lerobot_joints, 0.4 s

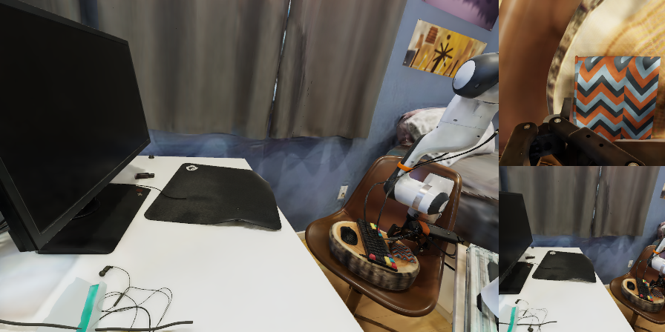R joints -60 59 2 -120 42 178 -38, 203 -416 -181, 3 4 -100, 89 46 5, 88. Camera 214 593 398, 62 -70 -36, -71 -69 12
{"j1.pos": -60.3, "j2.pos": 59.3, "j3.pos": 2.5, "j4.pos": -119.5, "j5.pos": 42.0, "j6.pos": 177.6, "j7.pos": -37.9, "grip.pos": 100}

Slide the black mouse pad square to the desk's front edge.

{"j1.pos": -43.2, "j2.pos": 36.6, "j3.pos": -3.9, "j4.pos": -135.5, "j5.pos": 40.8, "j6.pos": 169.9, "j7.pos": -29.7, "grip.pos": 61}
